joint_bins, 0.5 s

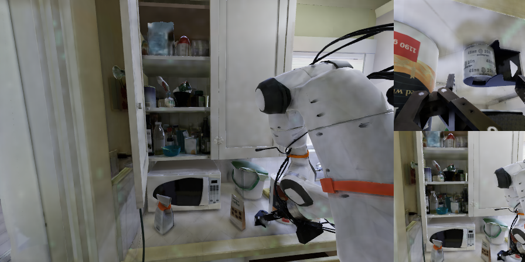R joints 0 20 -43 -155 133 134 -156, 337 -278 68, 69 -13 -72, 18 98 0, 73. Camera 14 369 593, 85 -51 -11, -52 -86 -1

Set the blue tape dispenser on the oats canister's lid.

128 128 128 128 128 128 128 223
